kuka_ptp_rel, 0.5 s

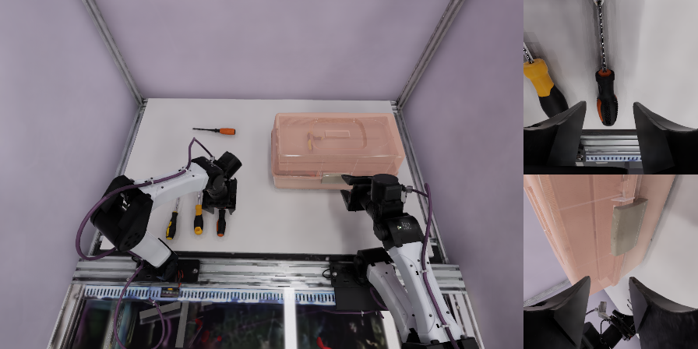R joints 10 30 33 -39 4 93, 224 -241 193, 81 6 -58, -58 -5 -82, 46. L joints -38 88 53 -48 -4 -37, 196 148 56, 16 -1 -99, 0 -100 1, 57. Camera -205 -8 944, 52 2 -85, 3 -100 -1

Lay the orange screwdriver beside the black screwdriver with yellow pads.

R: GRIP(46.2)
L: PTP_REL {A1 0.06, A2 0.41, A3 -0.27, A4 0.29, A5 0.07, A6 0.04}
L: GRIP(58.2)
